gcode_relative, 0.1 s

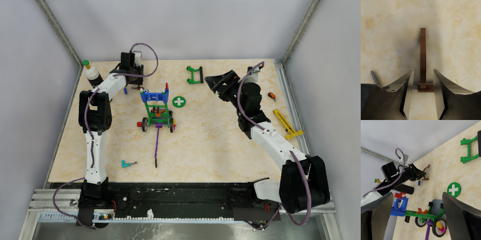R 396 -147 265, 91 41 -9, 16 -55 -82, 76. L 603 215 39, 70 -9 -71, -12 -99 0, 30. Camera -158 -46 946, 49 4 -87, 1 -100 -4

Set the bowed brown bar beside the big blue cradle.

T1 G91 G1 X0.0 Y0.0 Z0.0 A0.0 B0.0 C0.0 S75.7
T2 G91 G1 X0.0 Y0.0 Z0.0 A0.0 B0.0 C0.0 S25.9
